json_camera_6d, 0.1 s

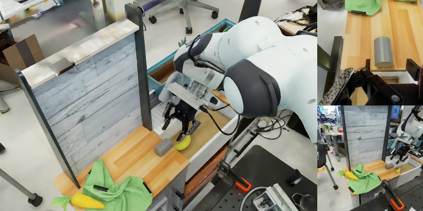R 46 104 1029, -49 84 23, -71 -53 46, 65. Camera 910, 0 -65 -76
{"arm": {"position": [0.046, 0.104, 1.029], "rotation": [-0.509, -0.064, -0.858, -0.710, -0.533, 0.461], "gripper": 0.065}}

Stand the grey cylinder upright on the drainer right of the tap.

{"arm": {"position": [0.033, 0.126, 1.034], "rotation": [-0.503, -0.058, -0.863, -0.719, -0.526, 0.454], "gripper": 0.064}}
